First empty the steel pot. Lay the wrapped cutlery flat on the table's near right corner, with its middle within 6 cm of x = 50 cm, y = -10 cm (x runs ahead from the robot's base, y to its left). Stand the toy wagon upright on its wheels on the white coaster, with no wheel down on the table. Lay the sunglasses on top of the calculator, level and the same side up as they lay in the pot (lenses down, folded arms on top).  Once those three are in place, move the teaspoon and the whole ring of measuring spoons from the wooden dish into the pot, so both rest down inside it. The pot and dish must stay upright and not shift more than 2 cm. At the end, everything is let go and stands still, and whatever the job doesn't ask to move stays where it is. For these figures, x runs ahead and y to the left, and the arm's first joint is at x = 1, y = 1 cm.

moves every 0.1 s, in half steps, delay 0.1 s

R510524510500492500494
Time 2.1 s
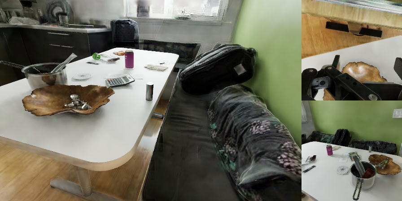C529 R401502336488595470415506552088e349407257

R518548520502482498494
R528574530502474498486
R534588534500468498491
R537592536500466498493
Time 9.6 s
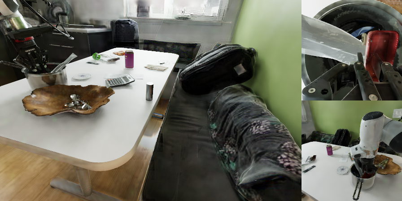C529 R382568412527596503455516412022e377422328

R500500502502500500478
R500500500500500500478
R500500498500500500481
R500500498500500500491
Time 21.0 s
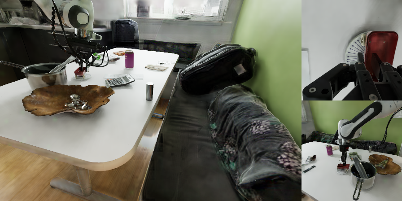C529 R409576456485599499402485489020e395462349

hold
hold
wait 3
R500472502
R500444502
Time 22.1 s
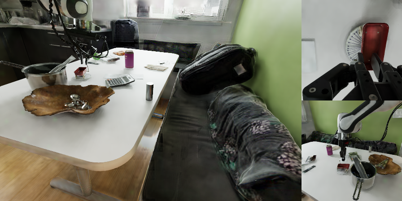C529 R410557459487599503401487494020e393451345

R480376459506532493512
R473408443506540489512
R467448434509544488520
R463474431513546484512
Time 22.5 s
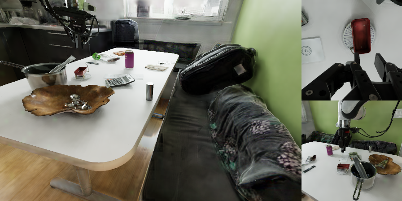C529 R408542454491599507401491511032e389437338

R459492430513548484521
R460498428516548483513
R458498426516548481519
R458498426516548481513
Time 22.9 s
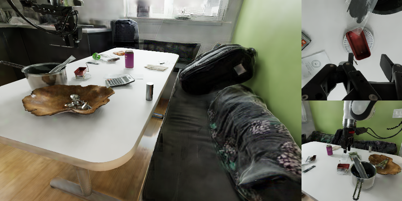C529 R403543445501599514407496536056e382426330

R451500422516546481512
R447502420516546481506
R443506419516542483508
R441510420515538485500
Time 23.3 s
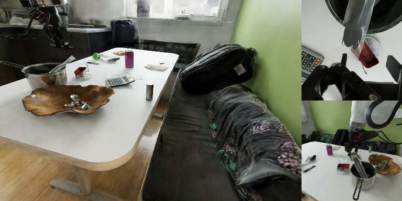C529 R395545431516597517421502562070e373418323

R446508434515530487500
R452514443515526489500
R460518455514520491500
R465520464512516492500
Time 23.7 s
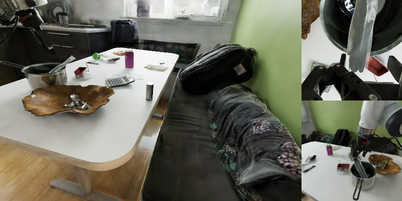C529 R390548421524595518432503573070e369415318

R468518475509512494500
R475510491509506496500
R484508507507502495500
R492510519507498497500
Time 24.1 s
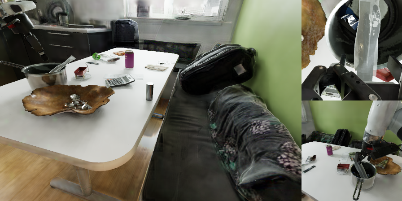C529 R387552415527595518438503579070e367414317

R497512526507494497500
R496516528505492497500
R496520530505492497500
R494524531505492497500
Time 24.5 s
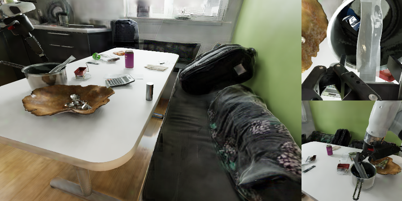C529 R388553414527594518439502579070e367414318

R493526533505492497500
R493522533505492497500
R493516535505492497500
R491510535505492497500
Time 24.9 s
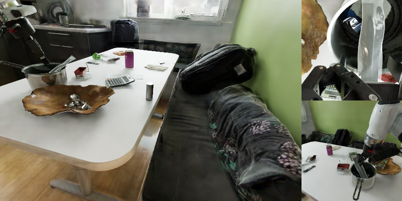C529 R389555414527594519440502580070e367415319

R490508537505492497500
R490506537503490496500
R490506537503490496500
R493506533503492496500
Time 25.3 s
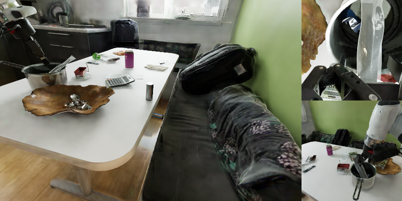C529 R388556416527594520438501578070e366416320

R495506525503494496500
R499504516
R501502506
hold
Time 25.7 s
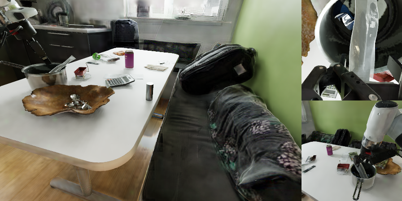C529 R387557419528594521436502577070e366417322

R502496498
R501496496
R499496496
R499496496
R499498496
R499498496
R499498496
R499498496
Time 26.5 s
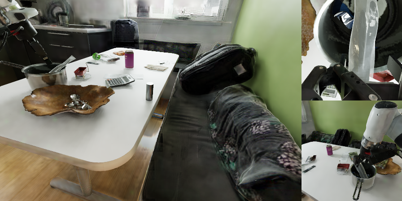C529 R387557419528593522436502577070e366417323

R504516499
R508530502
R508534502
R507542504
R507542507
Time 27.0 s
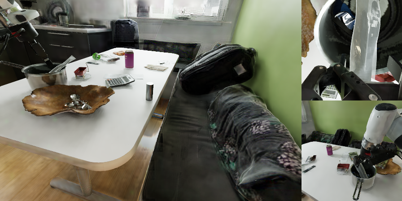C529 R388560418528593522436501577070e366419325

R508540512
R507534516
R509530518
R509528518
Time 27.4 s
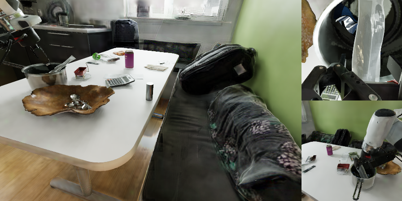C529 R389563418528594521437501577070e366420327

R509528518
R509530516
R507528516
R505522515
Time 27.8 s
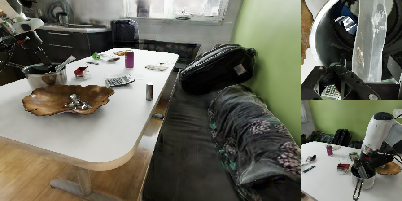C529 R390566419528594521437501577070e365422329

R503516513
R503512513
R501510513
R502510511
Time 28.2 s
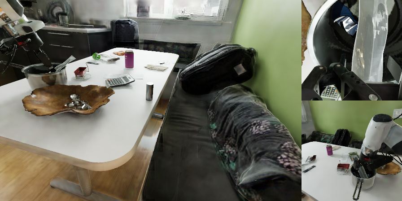C529 R390567420528594521436501577070e365423330

R502510509
R503508507
R501504504
hold
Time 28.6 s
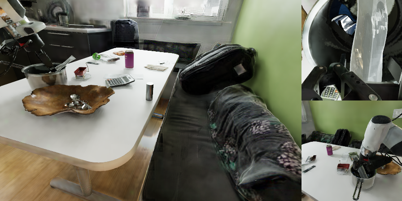C529 R391568421528593521436502577070e365424331

hold
hold
hold
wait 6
R498498498500500502460
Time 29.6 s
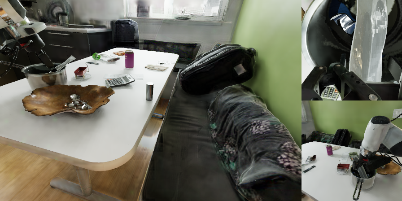C529 R391568421528593522436502577069e365424332

R498498498500500502460
R498498498500500502460
R498498498500500502460
R500498498500500502460
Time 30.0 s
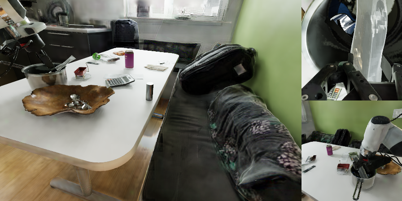C529 R391568421528593522436501577040e365424332

R500498498500500502461
R501498496500500502467
R501498496500500500467
R501498496498500500467
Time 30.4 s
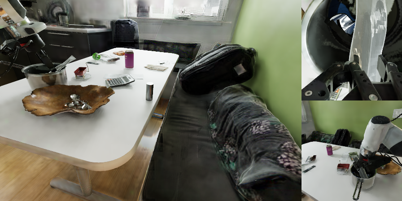C529 R391568421528593522436501577034e365424332

hold
hold
R501500496
R501500496
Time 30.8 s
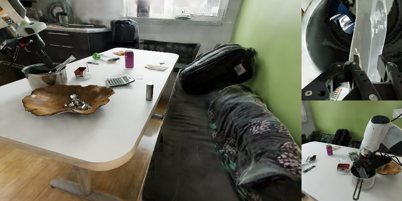C529 R390568421528594522436501577034e365424332

R501500496
hold
hold
hold
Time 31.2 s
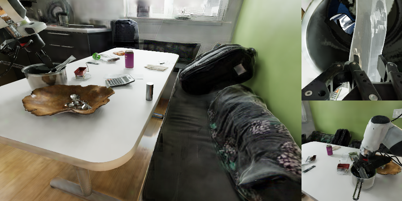C529 R390568421528594522436501577034e365424332

hold
hold
hold
hold
hold
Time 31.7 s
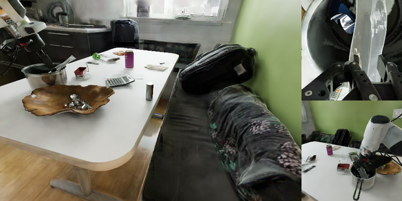C529 R391568421528594521436502577034e366424331

R507478506497500505490
R514454511491500512490
R521424519483500521490
R528404524478500528490
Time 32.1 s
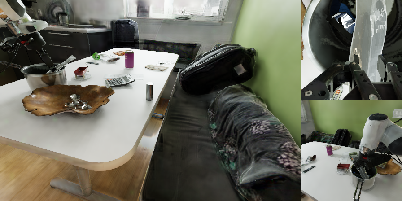C529 R391565420523596516437502578034e369422328

R531394529475500534490
R530396533474500537490
R542418515477502534490
R554440497480502529490
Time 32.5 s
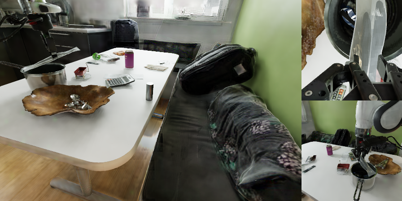C529 R395548421505600501437503578034e377418322

R557464489485504521490
R562486476491504512490
R567496465496506507490
R569502453497506505490
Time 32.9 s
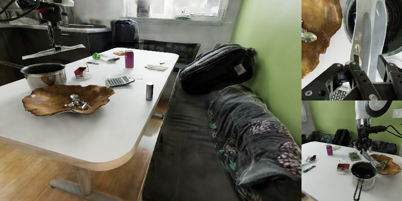C529 R403543415495600493437502578034e380417319

R555502462500506502490
R556502456500508502490
R561500449500508502490
R569500441500508502490
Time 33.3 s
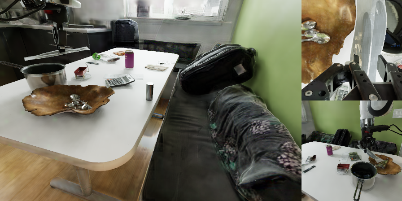C529 R410543408492599491438502578034e382415316

R561498453500508500490
R563498452500508500490
R564498448500508500490
R572498439500508500490
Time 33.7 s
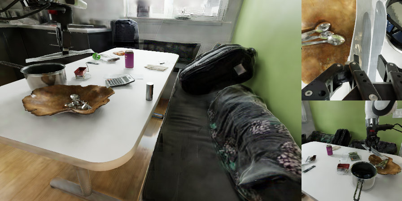C529 R419543398490599490439502579034e384414312

R561498453500508500490
R563498452500508500490
R564498448500508500490
R571500441500508502490
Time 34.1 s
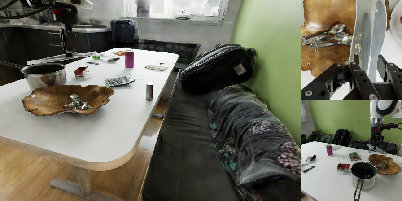C529 R427543390488599489441502580034e385412309

R561500453500506500490
R565498452500508500490
R568498449500508500490
R573498442500508500490
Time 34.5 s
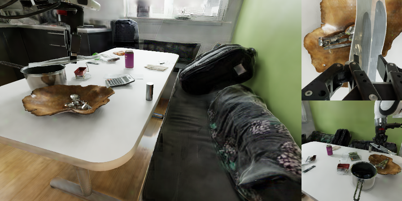C529 R433543382486598488441502581034e386412307

R563498454500508500490
R565498452500508500490
R568498449500508500490
R576498440500508500490
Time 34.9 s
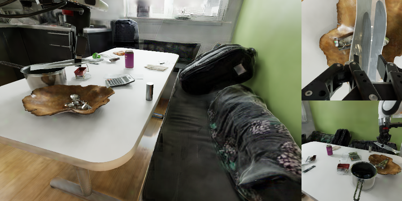C529 R442543373484598487443501582034e388411305

R563498454500508500490
R565498452500508500490
R568500449498508500490
R578500440498508500490
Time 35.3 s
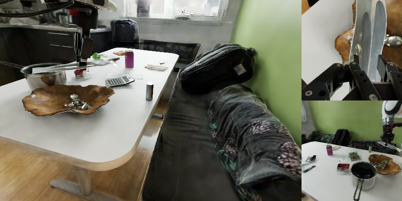C529 R448543365482597487444501583033e389411303

R569498455498506498490
R573504454498506498490
R575508452498508498490
R585514444496508499490
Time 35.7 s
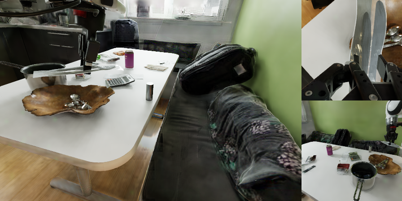C529 R455543357480597487445500584033e391411301

R576514457496508499490
R578534459496506499490
R579552463496506499490
R582568460496506499490
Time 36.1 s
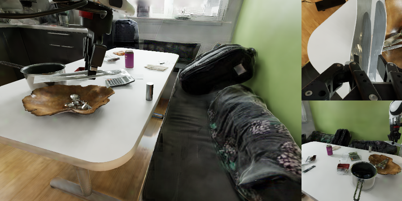C529 R461545348478597486447500585033e394412301

R575558475496506497490
R568574487499506496490
R561588500500506492490
R558604504500504492490
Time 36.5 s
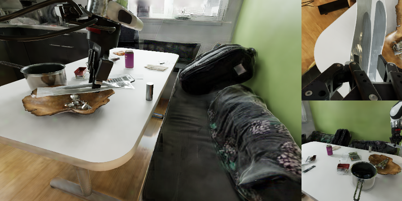C529 R465554343475596485447500585033e400416304

R555588503500504492490
R552592505500504492490
R551596509500504492490
R549596510500504490490
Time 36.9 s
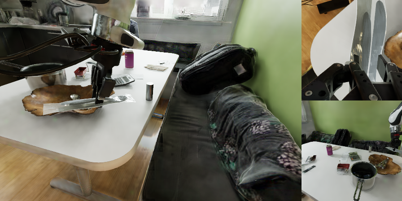C529 R465564342475596484447500585033e404420308

R544594515500504490490
R539586518502504490490
R538574522502504492490
R539562520502504492490
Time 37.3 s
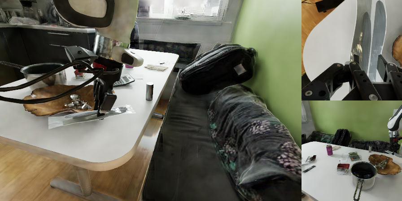C529 R464574343475596484448500585033e409425311

R541554519502504490490
R542548515500504490490
R540544512500504490490
R541542510500504490490
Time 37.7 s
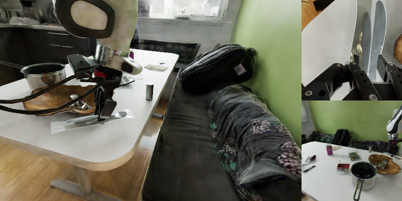C529 R464579344475595484447500585033e411428313

R540542512500504490490
R540544512500504490490
R541540510502506490490
R541534510502506490490
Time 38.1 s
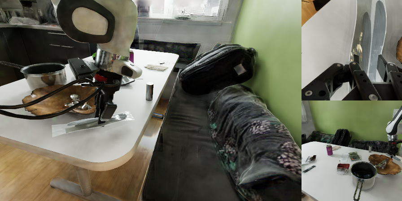C529 R464581345475595484447500585033e412429314

R541528508500506490490
R541524508500504490490
R541522508500504490490
R536522505500504492490
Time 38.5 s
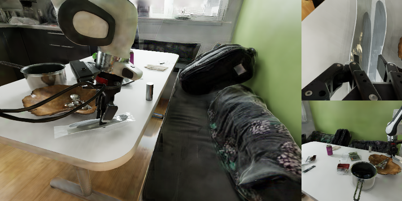C529 R467583346477596485448500585033e413431315

R524518501499504496490
R515510499
R507502497
R502496498
